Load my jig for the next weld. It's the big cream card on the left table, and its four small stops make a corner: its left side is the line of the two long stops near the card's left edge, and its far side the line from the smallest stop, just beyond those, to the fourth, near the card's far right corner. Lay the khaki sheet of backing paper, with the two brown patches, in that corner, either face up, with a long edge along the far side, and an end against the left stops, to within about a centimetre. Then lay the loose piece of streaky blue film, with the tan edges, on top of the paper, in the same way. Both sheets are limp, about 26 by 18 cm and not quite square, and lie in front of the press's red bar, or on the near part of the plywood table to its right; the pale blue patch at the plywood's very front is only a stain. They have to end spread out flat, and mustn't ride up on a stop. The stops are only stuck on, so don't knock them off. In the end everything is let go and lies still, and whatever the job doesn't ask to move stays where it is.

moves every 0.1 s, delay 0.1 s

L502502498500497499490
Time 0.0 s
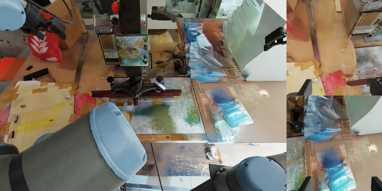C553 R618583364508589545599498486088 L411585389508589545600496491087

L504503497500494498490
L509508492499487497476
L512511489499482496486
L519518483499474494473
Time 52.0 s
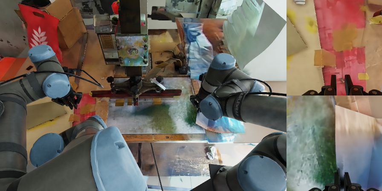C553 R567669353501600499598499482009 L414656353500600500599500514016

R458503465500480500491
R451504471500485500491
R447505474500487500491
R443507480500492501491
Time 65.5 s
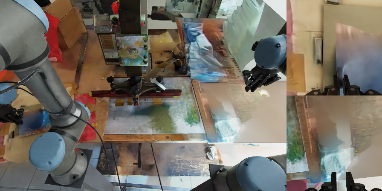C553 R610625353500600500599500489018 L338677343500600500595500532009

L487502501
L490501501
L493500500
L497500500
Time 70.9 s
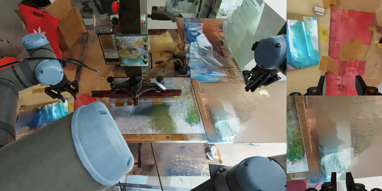C553 R610625353500600500599500489018 L409650361500600500594500533049

hold
hold
hold
hold
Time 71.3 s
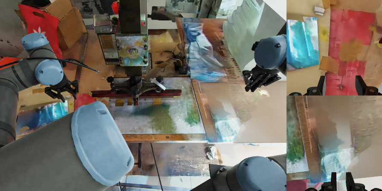C553 R610625353500600500599500489018 L409650361500600500594500533049

done
